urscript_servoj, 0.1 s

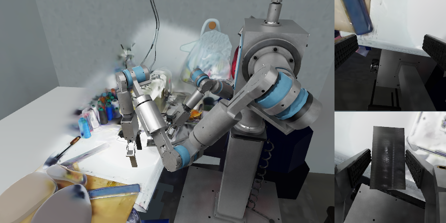R joints 119 -110 -133 -87 -8 88 25, 401 86 72, 55 23 -80, 36 -93 -2, 55. L joints -122 -92 122 -101 -24 129 -55, 437 267 111, -7 -4 -100, 20 -98 3, 92. Camera 123 890 754, 24 -82 -52, -96 -28 -1
servoj([2.0743, -1.9190, -2.3174, -1.5185, -0.1482, 1.5307, 0.4354]) # right
rq_move(104) # right
servoj([-2.1311, -1.6106, 2.1218, -1.7562, -0.4190, 2.2597, -0.9580]) # left
rq_move(3) # left

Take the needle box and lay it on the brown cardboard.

rq_move(217) # right
servoj([-2.1329, -1.7793, 2.2884, -1.5637, -0.3105, 2.1183, -1.1779]) # left
